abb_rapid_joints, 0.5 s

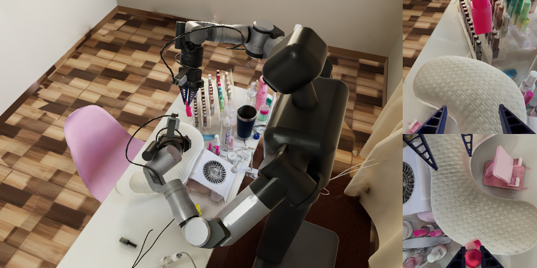R joints -89 -53 55 -69 -108 89 -135, 453 -96 290, -6 47 -88, 99 -7 -11, 15. L joints -40 50 -26 -99 98 54 137, 431 21 223, 21 -86 -46, -97 -24 1, 50. Camera 12 745 1217, 26 -59 -76, -91 -41 0
T_ROB_R: MoveAbsJ [-89.2,-52.8,54.6,-69.4,-108.4,89.1,-134.9], vmax, fine, tool0;
T_ROB_R: g_MoveTo 15.4;
T_ROB_L: MoveAbsJ [-39.6,49.5,-26.2,-99.1,97.8,54.0,137.3], vmax, fine, tool0;
T_ROB_L: g_MoveTo 49.6;

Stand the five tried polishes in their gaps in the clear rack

T_ROB_R: MoveAbsJ [-94.1,-57.5,61.1,-65.2,-103.8,99.0,-97.6], vmax, fine, tool0;
T_ROB_R: g_MoveTo 9.0;
T_ROB_L: MoveAbsJ [1.8,65.6,-11.0,-131.6,81.7,34.9,119.8], vmax, fine, tool0;
T_ROB_L: g_MoveTo 50.5;
